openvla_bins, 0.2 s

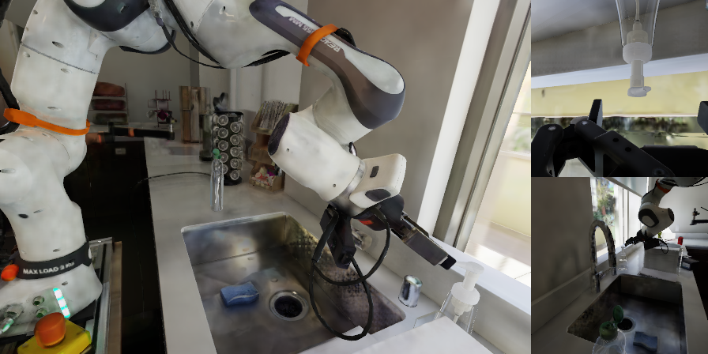R 296 126 456, 81 57 15, 3 -30 95, 88. Camera 455, 6 -95 -31

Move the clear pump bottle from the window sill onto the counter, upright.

128 128 127 128 128 128 255
